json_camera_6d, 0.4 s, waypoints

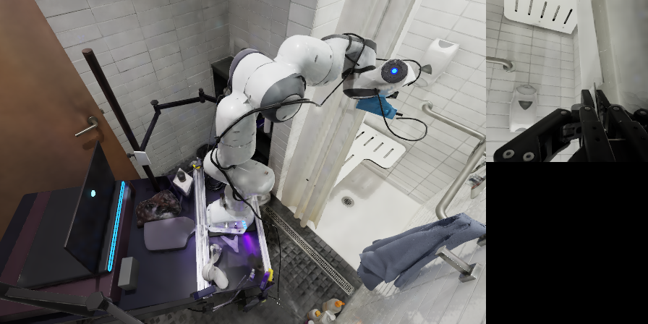R 566 -285 974, 38 -7 92, -85 -40 33, 10. Camera 986, 0 -63 -78
{"arm": {"position": [0.566, -0.285, 0.974], "rotation": [-0.349, 0.913, 0.214, -0.855, -0.403, 0.327], "gripper": 0.010}}

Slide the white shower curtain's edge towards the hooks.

{"arm": {"position": [0.578, -0.270, 0.961], "rotation": [-0.351, 0.910, 0.222, -0.851, -0.409, 0.329], "gripper": 0.000}}
